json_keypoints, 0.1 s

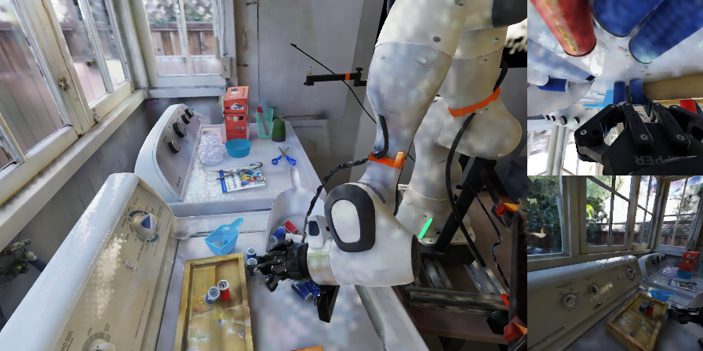R 463 284 48, 79 -26 -55, 32 95 0, 25. Camera 385 679 558, 12 -83 -54, -99 -15 0
{"arm": {"points": [367.8, 315.3, 113.8, 456.1, 262.3, 48.2, 470.2, 304.9, 48.2]}}

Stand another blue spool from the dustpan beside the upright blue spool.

{"arm": {"points": [365.8, 316.6, 116.8, 454.1, 263.4, 51.2, 468.4, 306.6, 51.2]}}
